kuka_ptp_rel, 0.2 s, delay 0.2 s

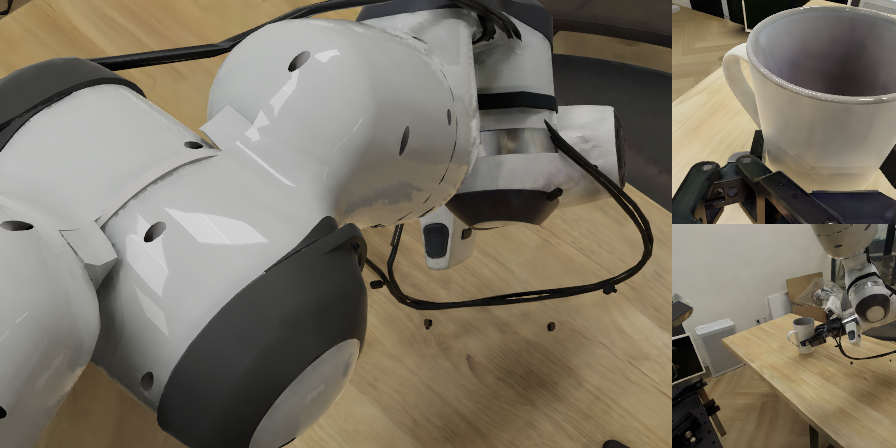R joints -2 68 4 -71 47 94 37, 578 213 72, -46 78 -43, 87 50 -2, 75. Camera 196 -247 894, 40 39 -83, 69 -72 0

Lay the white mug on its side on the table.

PTP_REL {A1 4.47, A2 -5.32, A3 -2.49, A4 -6.27, A5 -2.21, A6 6.39, A7 2.36}
GRIP(35.1)
